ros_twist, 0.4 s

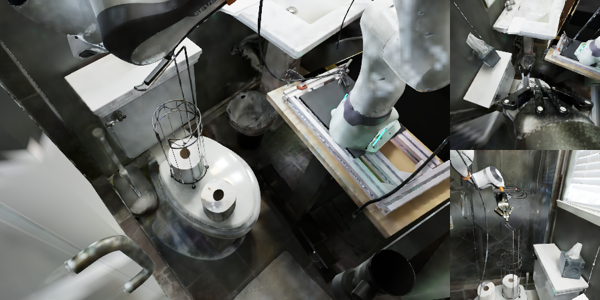R 458 -259 725, -54 -34 -77, -47 88 -6, 0. Camera 601 274 1161, -26 -46 -85, -87 48 0

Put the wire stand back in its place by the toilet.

twist: {linear: {x: 0.010, y: -0.023, z: -0.005}, angular: {x: 0.03, y: 0.06, z: 0.08}}
gripper: {position: 0.000}
